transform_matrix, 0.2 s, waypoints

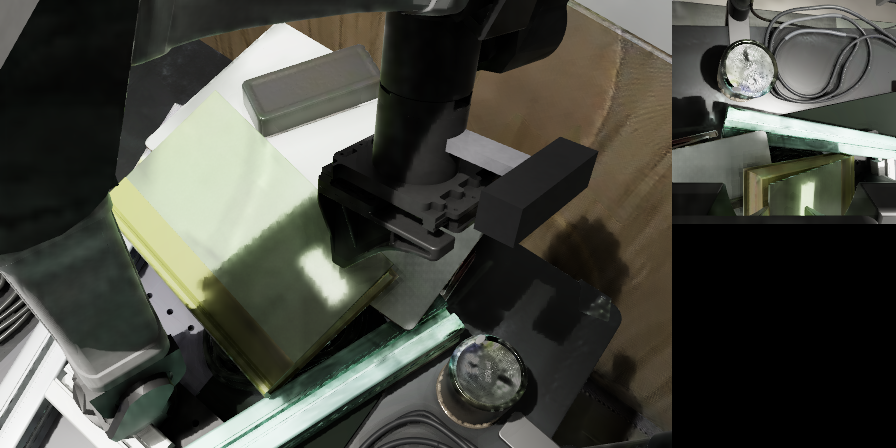R 190 -73 113, -39 -26 -88, -92 10 37, 31. Camera 4 -207 586, 36 29 -89, 64 -77 1
matrix: 0.005 -0.922 -0.387 0.190 -0.960 0.104 -0.261 -0.073 0.281 0.372 -0.885 0.113; gripper: 0.031

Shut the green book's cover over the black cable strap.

matrix: 0.010 -0.926 -0.376 0.197 -0.952 0.106 -0.286 -0.077 0.305 0.361 -0.881 0.113; gripper: 0.030
